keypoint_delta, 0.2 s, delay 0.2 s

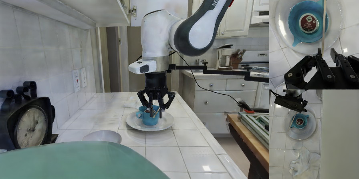R 75 237 535, 4 100 8, 94 -1 -35, 31. Camera 322, -1 25 97, 100 3 0

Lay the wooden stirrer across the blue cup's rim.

R496508503512500502489501509
